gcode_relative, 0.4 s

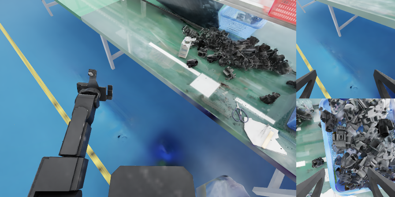R 476 -703 248, 29 -42 -86, -82 -57 0, 74. L 601 269 102, 84 9 -54, 1 -99 -16, 99. Base. Camera 220 26 617, 52 1 -85, 1 -100 0

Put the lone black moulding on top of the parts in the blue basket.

M2
